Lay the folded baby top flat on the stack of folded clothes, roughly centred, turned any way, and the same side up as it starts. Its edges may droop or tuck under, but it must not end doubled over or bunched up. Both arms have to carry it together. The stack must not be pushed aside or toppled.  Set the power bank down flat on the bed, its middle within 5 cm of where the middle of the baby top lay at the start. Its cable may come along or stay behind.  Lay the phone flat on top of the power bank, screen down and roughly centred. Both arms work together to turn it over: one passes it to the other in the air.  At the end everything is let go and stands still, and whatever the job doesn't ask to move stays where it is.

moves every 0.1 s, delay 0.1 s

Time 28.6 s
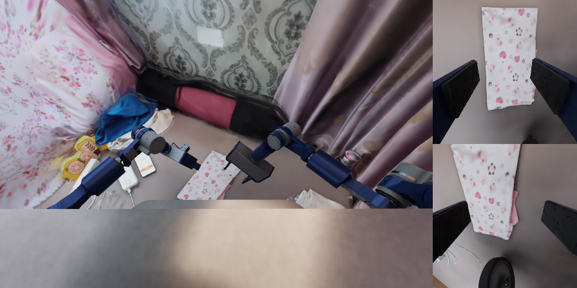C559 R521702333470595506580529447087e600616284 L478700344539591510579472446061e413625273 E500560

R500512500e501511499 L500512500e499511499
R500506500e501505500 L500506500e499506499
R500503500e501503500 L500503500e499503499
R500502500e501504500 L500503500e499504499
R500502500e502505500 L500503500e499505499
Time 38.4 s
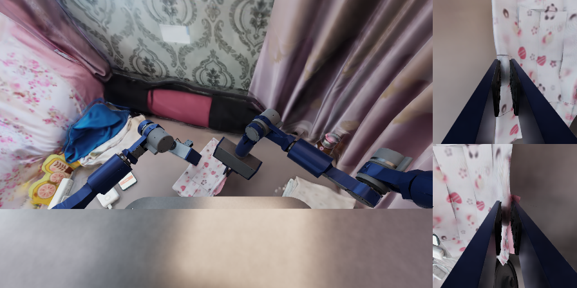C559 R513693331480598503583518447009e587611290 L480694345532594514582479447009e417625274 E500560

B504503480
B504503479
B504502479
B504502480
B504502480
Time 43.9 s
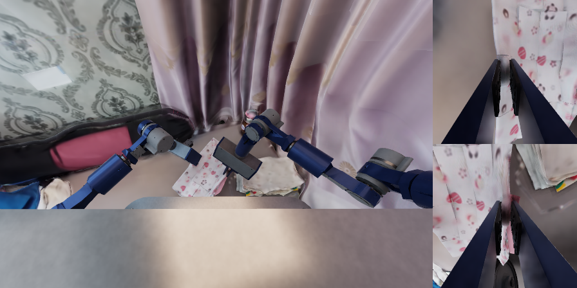C559 R513693331480598503583518447009e587611290 L480694345532594514582479447009e417625274 E500560

B503503480
B503503480
B504503480
B504503479
B504503479
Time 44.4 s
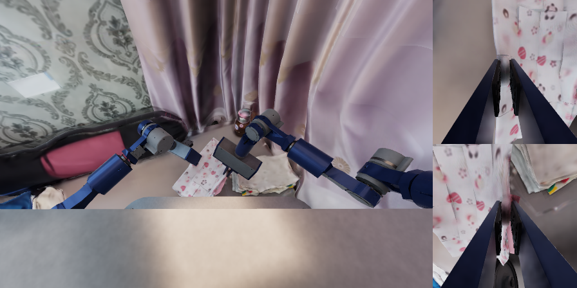C559 R513693331480598503583518447009e588611290 L480694345532594514582479447009e417625274 E500560

B503503479
B503503480
B503503480
B503503480
B503503480
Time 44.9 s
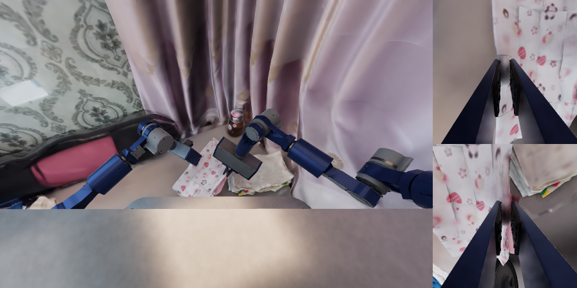C559 R513693331480598503583518447009e588611290 L480694345532594514582479447009e417625274 E500560

B503503480
B503503480
B503503480
B503503479
B503502479
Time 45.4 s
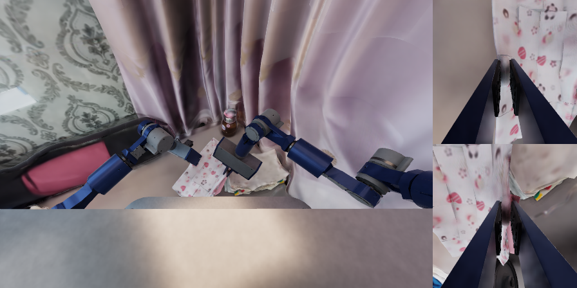C559 R513693331480598503583518447009e588611290 L480694345532594514582479447009e417625274 E500560

B503502480
B504503480
B504503480
B504503480
B503503480
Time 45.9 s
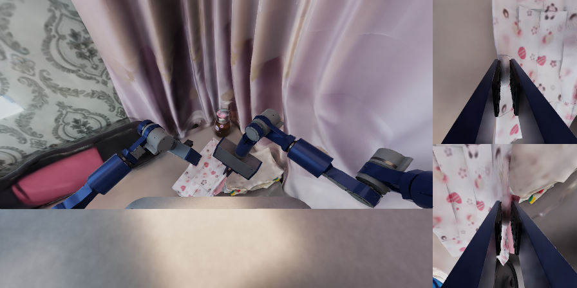C559 R513693331480598503583518447009e588611290 L480694345532594514582479447009e417625274 E500560

B503502479
B503502479
B503503479
B503503480
B503503480
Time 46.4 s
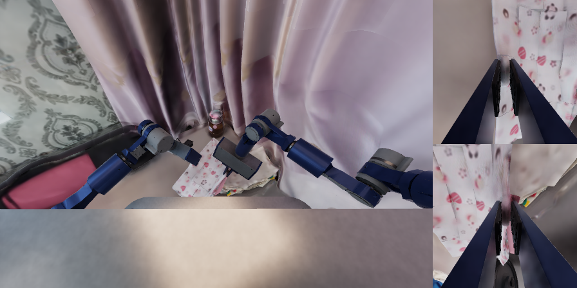C559 R513693331480598503583518447009e587611290 L480694345532594514582479447009e417625274 E500560

B503503480
B503502480
B503502480
B503502480
B504502480
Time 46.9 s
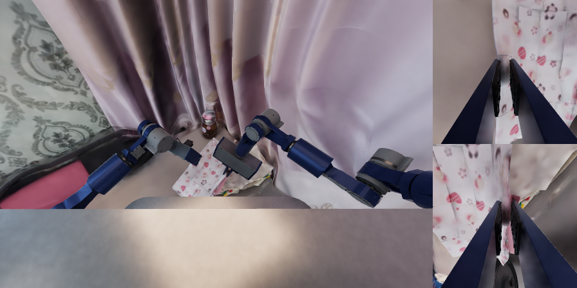C559 R513693331480598503583518447009e587611290 L480694345532594514582479447009e417625274 E500560

B504502479
B504503479
B504502479
B504502480
B503502480
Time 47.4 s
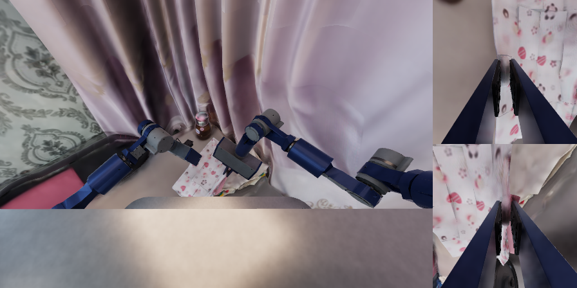C559 R513693331480598503583518447009e587611290 L480694345532594514582479447009e417625274 E500560

B503502480
B504502480
B504502480
B504502480
B504501480
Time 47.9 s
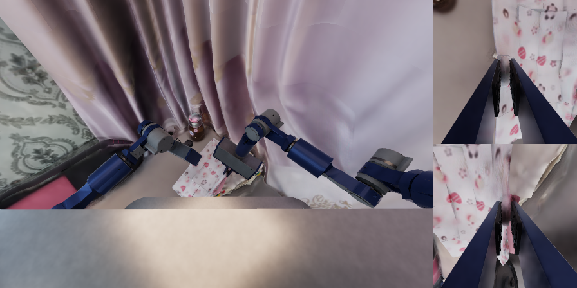C559 R513693331480598503583518447009e588611290 L480694345532594514582479447009e417625274 E500560

B504501480
B504501479
B504501480
B504501480
B504501480
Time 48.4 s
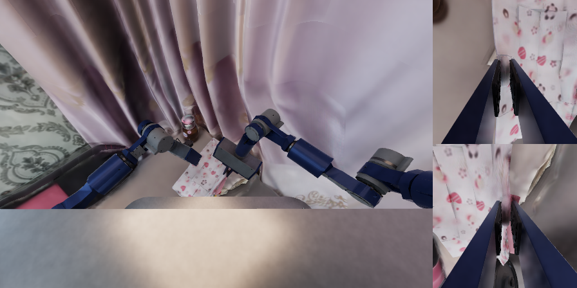C559 R513693331480598503583518447009e587611290 L480694345532594514582479447009e417625274 E500560

B503501485
B503501491
hold
hold
hold
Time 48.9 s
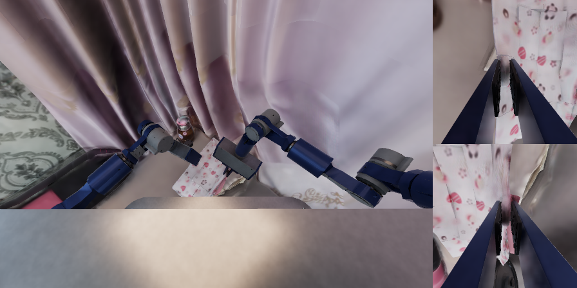C559 R513693331480598503583518447009e588611290 L480694345532594514582479447009e417624274 E500560

hold
R504501502501504501492 L508500508502505501492
R509502504502508502492 L515501515505509502492
R515504508503514503492 L524501526509513502492
R519506509504517504492 L532502531511516501492
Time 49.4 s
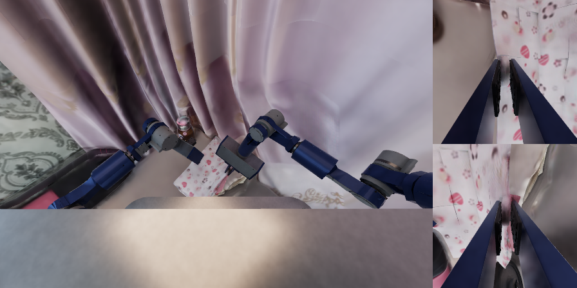C559 R515693333479597507577521440009e591613289 L483695350531594515577484438009e419622278 E500560

R516517506504513503492 L526511525508512500492
R510527503502508502492 L516522516504508500492
R505529500500503500492 L507526508502504500492
R502527500 L502525503
R500525499 L500525501
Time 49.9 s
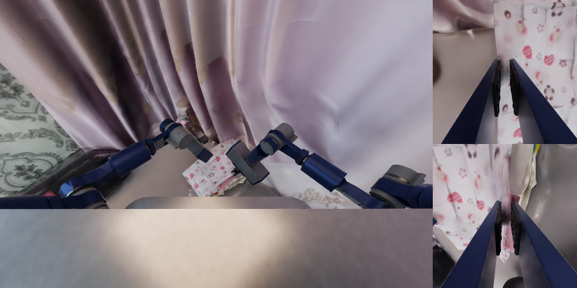C559 R522704336477596515565526429009e596617283 L492704359533592519566492425009e427616286 E500560

R501525498 L500524501
R502520497 L499519502
R503515496 L497514503
R502508498 L499506503
R501503499
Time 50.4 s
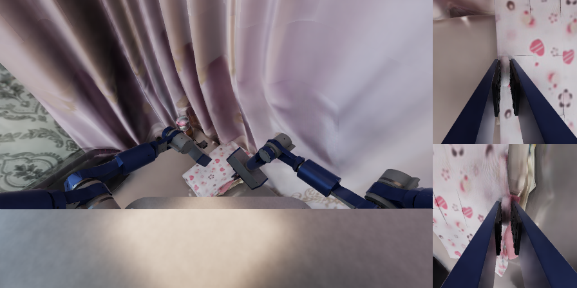C559 R523714335478596515565526429009e594619281 L490715360533592519566492425009e430612289 E500560

hold
hold
hold
R500500500500500501518 L500501500499499500518
R500500501501501501518 L500500500499499500518
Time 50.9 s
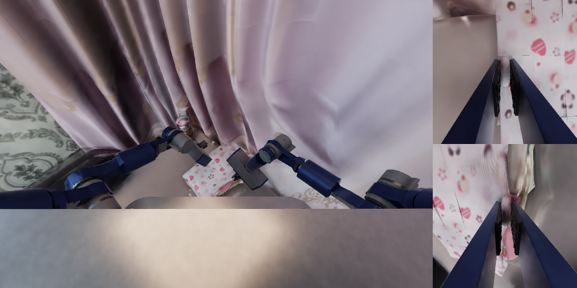C559 R523714335477596514565526429013e594619281 L490715360533592519566492425013e430612289 E500560

R500492500501501500515 L501491501500500500515
R500483500500500500507 L499483501500500500507
R499473501500500500510 L497472500500499500510
R498465501500501500508 L494464498499499500508
R487460501500500501521 L482465488499500500518
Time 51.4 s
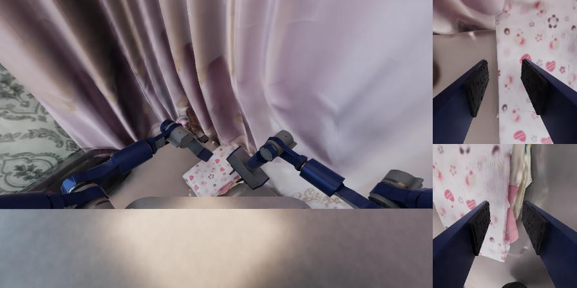C559 R522706334477596514565526429039e596619281 L492703361535592520566491426039e426615286 E500560

R479460501500500501519 L470468478500500500516
R473464501501500501524 L462474471500499501520
R471469501501500500519 L459478470499498501515
R477477501500500500515 L455481471499494501514
R483483501500500501509 L452483473499491501509
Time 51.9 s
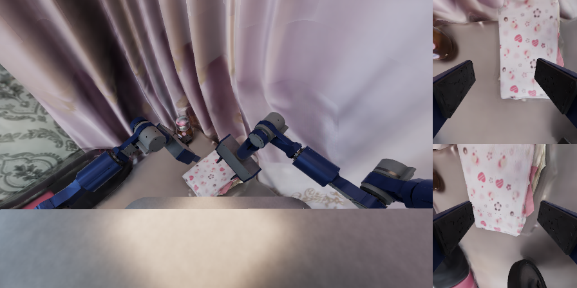C559 R510688334477596514565526429080e591615286 L475687349534592521568492427074e409624274 E500560

R492492500 L450486476498487501507
R498498500 L448487479498484501505
L447489481499482501500
L446491482498480502500
L446492483498480502500
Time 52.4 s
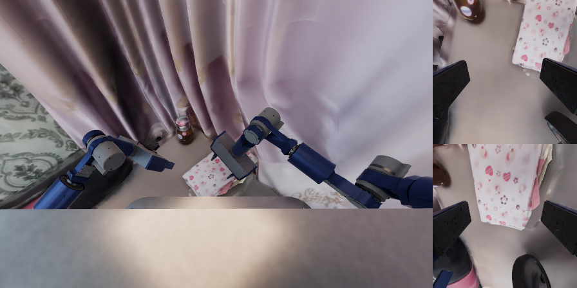C559 R507685334476596514565526429085e588614287 L449678337526592528585491449084e395629257 E500560

L446492484499479501500
L451493485498480501500e495503473
L456494486498483501500e498502479
L468495490499487501500
L477498493499491501500
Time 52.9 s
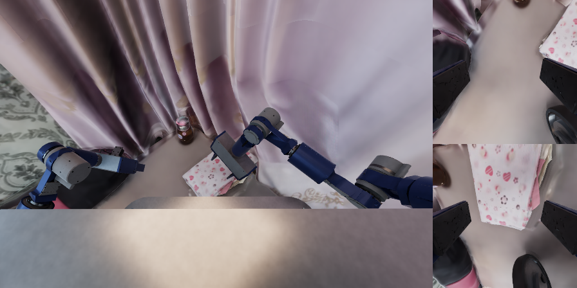C559 R507685334476596514565526429085e588614287 L423674330514593533598492481084e390630244 E500560

L488500497499495500500
L497501499
hold
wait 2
L499502500499499500500e500500500
L496506497499495500500e499500498
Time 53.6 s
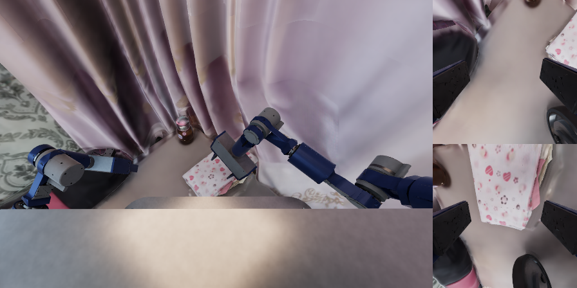C559 R507685334476596514565526429085e588614287 L419673328512594533599492487084e389630241 E500560

L492512494498491500500e499500493
L488517490497487501500e498500491
L485520488496483501500e497500489
L483524485496481501500e497499487
L481526482496479501500e496499484
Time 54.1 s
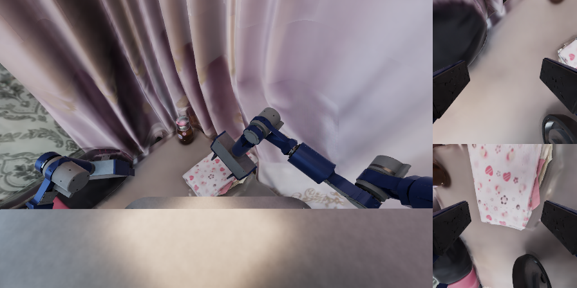C559 R507685334476596514565526429086e588614287 L413681324504595530599492511084e389630237 E500560

L479527479496478502500e496498483
L478526478497477502500e496498482
L478526477498477502500e495497481
L479525475499478503500e495497482
L479523475499479504500e496496483
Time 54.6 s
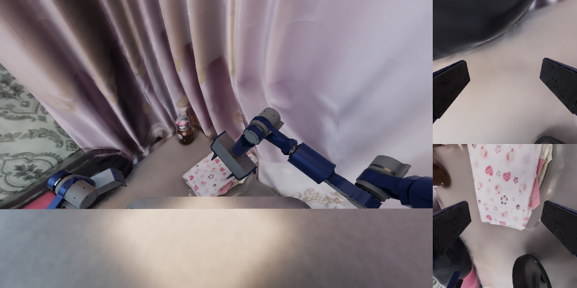C559 R507685334476596514565526429086e588614287 L402694313490597524585496552084e386628228 E500560

L481521477500481503500e496497484
L483518479501483503500e496496485
L485516480501486503500e497497487
L488512484501489502500e498497490
L491509488500492501500e498498493
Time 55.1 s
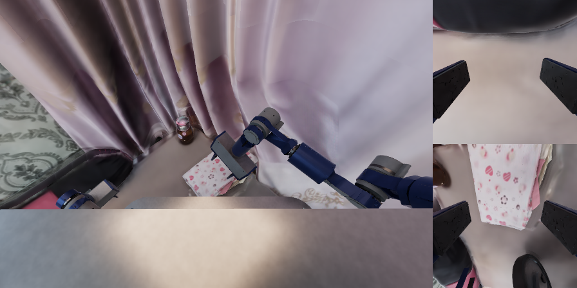C559 R507685334476596514565526429086e588614287 L394704302478596520564499576084e385627220 E500560

L495505493500495501500e499499497
L498502497e500500499
hold
hold
hold
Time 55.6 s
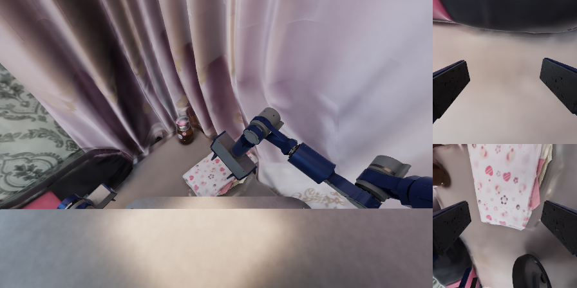C559 R507685334476596514565526429086e587614287 L392705299476595519560499580084e384626218 E500560

hold
B499500506
B498501511
B496502515
B495503519
B494503520
B494503520
B493503520
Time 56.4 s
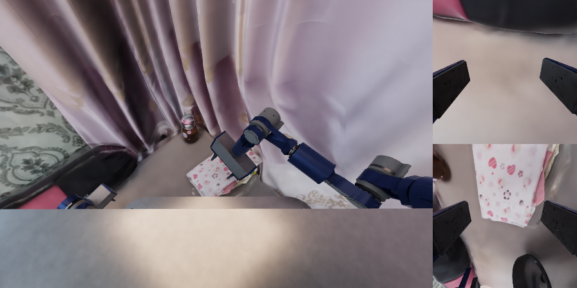C559 R507685334476596514565526429086e588614287 L392705299476595519560499580084e384626219 E500560

B493503520
B493503520
B493503520
B493504520
B493504520
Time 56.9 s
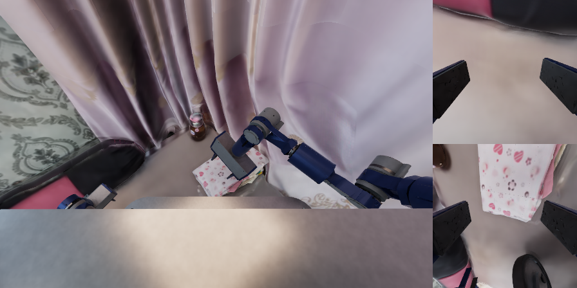C559 R507685334476596514565526429086e588614287 L392705299476595519560499580084e384626219 E500560

B494504520
B494503520
B494503520
B493503520
B493503520
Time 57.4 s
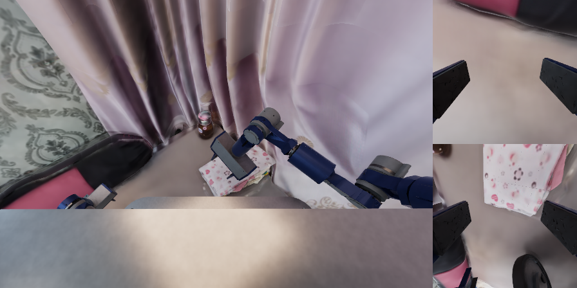C559 R507685334476596514565526429086e588614287 L392705299476595519560499580084e384626219 E500560

B493503520
B493504520
B493504520
B493504520
B494503521
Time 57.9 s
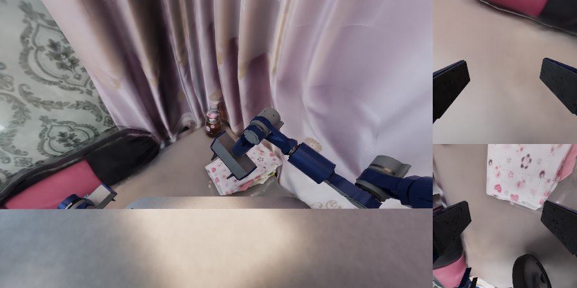C559 R507685334476596514565526429086e588614287 L392705299476595519560499580084e384626219 E500560

B494503521
B494503520
B493504520
B493504520
B493504520
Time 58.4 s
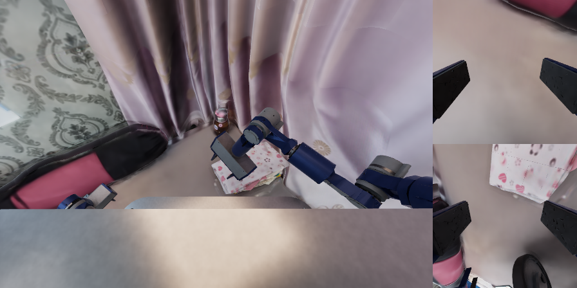C559 R507685334476596514565526429086e588614287 L392705299476595519560499580084e384626219 E500560

B493504520
B494503520
B494503520
B494503521
B493504521
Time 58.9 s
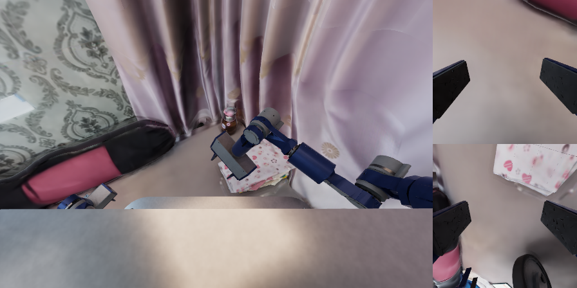C559 R507685334476596514565526429086e588614287 L392705299476595519560499580084e384626219 E500560

B493504520
B493504520
B493504520
B494504520
B494504520
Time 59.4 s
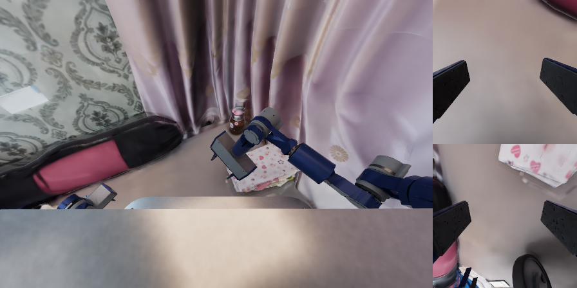C559 R507685334476596514565526429086e588614287 L392705299476595519560499580084e384626219 E500560

B494503520
B493503520
B493503521
B493504520
B493504520
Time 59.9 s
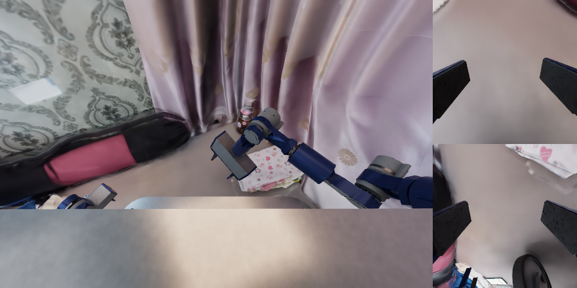C559 R507685334476596514565526429086e588614287 L392705299476595519560499580084e384626219 E500560

B494504520
B494504520
B494504521
B494504521
B493504520
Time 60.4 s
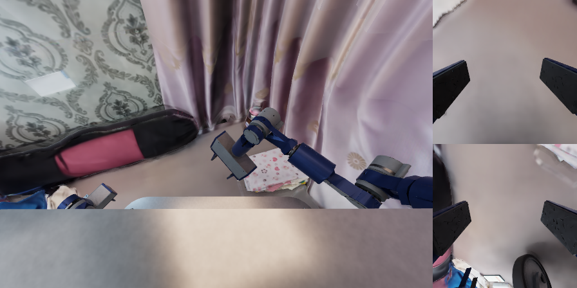C559 R507685334476596514565526429086e588614287 L392705299476595519560499580084e384626219 E500560

B493504520
B493504520
B494504520
B494503520
B494503520
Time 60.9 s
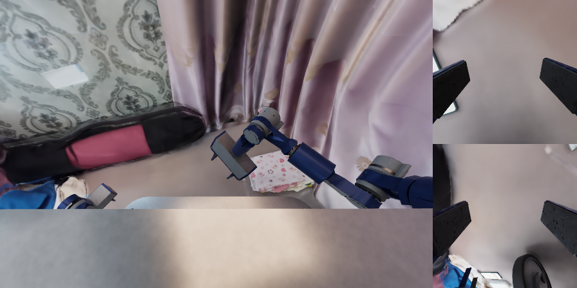C559 R507685334476596514565526429086e588614287 L392705299476595519560499580085e384626219 E500560

B493503520
B493504521
B493504520
B494504521
B494504520
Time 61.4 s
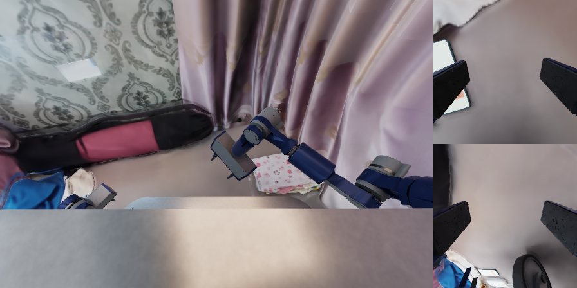C559 R507685334476596514565526429086e588614287 L392705299476595519560499580085e384626219 E500560

B494504520
B494504520
B494504520
B494504520
B494504520
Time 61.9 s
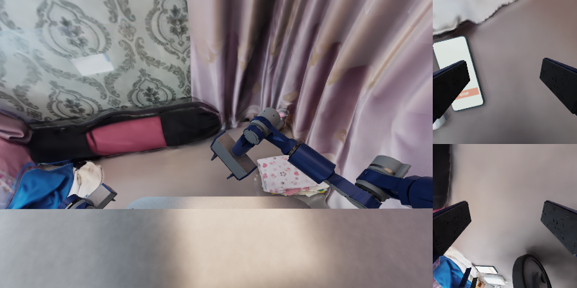C559 R507685334476596514565526429086e588614287 L392705299476595519560499580085e384626219 E500560

B493504520
B493504521
B493504521
B494504520
B494504520
